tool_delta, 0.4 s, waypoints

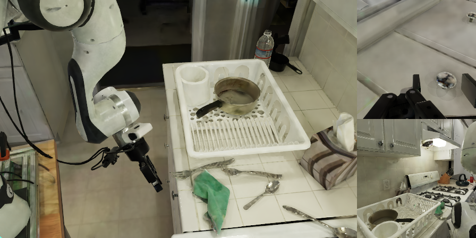R -64 793 532, 49 70 -51, -9 63 77, 49. Camera 706, 0 68 73, 100 0 0

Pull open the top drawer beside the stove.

R475520560498496501501
